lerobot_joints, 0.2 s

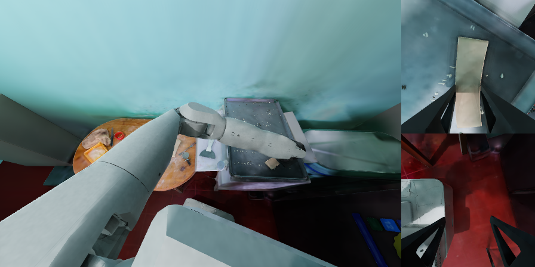R joints 29 -9 -8 47 -2 1 12, 43 -381 -238, 35 0 -94, 0 -100 0, 89. L joints 68 3 -100 -79 118 40 -50, 510 -263 266, 25 -23 -94, -68 -73 0, 44. Torso joints -149. Base. Head 18 58. Camera 141 73 925, 50 18 -85, 33 -94 -1
{"right_j1.pos": 29.0, "right_j2.pos": -9.4, "right_j3.pos": -7.6, "right_j4.pos": 47.1, "right_j5.pos": -2.4, "right_j6.pos": 1.4, "right_j7.pos": 11.8, "right_grip.pos": 99, "left_j1.pos": 67.9, "left_j2.pos": 3.3, "left_j3.pos": -100.3, "left_j4.pos": -79.3, "left_j5.pos": 117.5, "left_j6.pos": 39.7, "left_j7.pos": -50.0, "left_grip.pos": 49, "t1.pos": -148.8, "forward.pos": 0.0, "left.pos": 0.0, "turn_left.pos": 0.0, "pan.pos": 18.0, "tilt.pos": 58.3}

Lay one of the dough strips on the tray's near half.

{"right_j1.pos": 29.0, "right_j2.pos": -9.4, "right_j3.pos": -7.6, "right_j4.pos": 47.1, "right_j5.pos": -2.4, "right_j6.pos": 1.4, "right_j7.pos": 11.8, "right_grip.pos": 99, "left_j1.pos": 67.9, "left_j2.pos": 3.2, "left_j3.pos": -100.3, "left_j4.pos": -79.2, "left_j5.pos": 117.4, "left_j6.pos": 39.7, "left_j7.pos": -49.9, "left_grip.pos": 46, "t1.pos": -148.8, "forward.pos": 0.0, "left.pos": 0.0, "turn_left.pos": 0.0, "pan.pos": 17.9, "tilt.pos": 58.4}
